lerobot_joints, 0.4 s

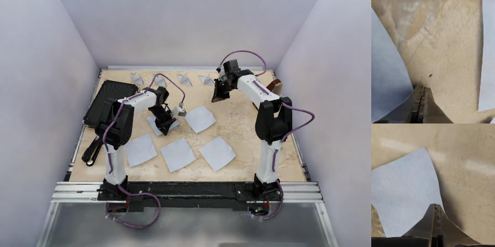R joints 14 122 102 -43 -17 15, 456 -128 88, 33 39 -86, 13 -92 -37, 0. L joints -23 120 84 -57 28 45, 297 122 16, -24 -41 -88, -87 -31 38, 0. Camera -106 21 856, 48 0 -88, 0 -100 0
{"right_j1.pos": 14.3, "right_j2.pos": 122.1, "right_j3.pos": 102.5, "right_j4.pos": -43.3, "right_j5.pos": -17.2, "right_j6.pos": 15.1, "right_grip.pos": 0, "left_j1.pos": -22.5, "left_j2.pos": 119.5, "left_j3.pos": 83.5, "left_j4.pos": -57.3, "left_j5.pos": 27.7, "left_j6.pos": 45.5, "left_grip.pos": 0}

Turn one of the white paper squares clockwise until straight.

{"right_j1.pos": 14.3, "right_j2.pos": 122.1, "right_j3.pos": 102.5, "right_j4.pos": -43.3, "right_j5.pos": -17.2, "right_j6.pos": 15.1, "right_grip.pos": 0, "left_j1.pos": -18.1, "left_j2.pos": 129.4, "left_j3.pos": 99.5, "left_j4.pos": -72.8, "left_j5.pos": 21.6, "left_j6.pos": 66.0, "left_grip.pos": 0}
